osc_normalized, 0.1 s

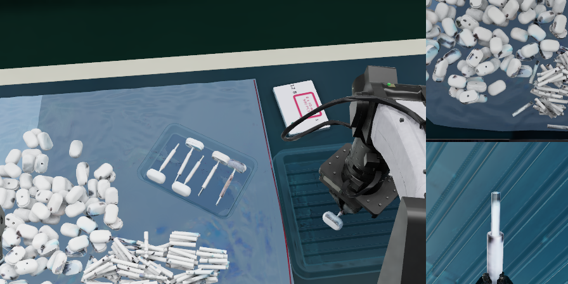R 362 -248 57, -6 2 -100, -80 -61 3, 5. L 274 229 312, 45 0 -90, 0 -100 1, 94. Camera 55 -13 805, 51 -5 -86, -9 -100 0

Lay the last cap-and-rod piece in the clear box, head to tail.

[0.033, 0.084, 0.001, -0.003, 0.000, 0.037, 1.00, 0.000, 0.000, 0.000, 0.000, 0.000, 0.000, -1.00]
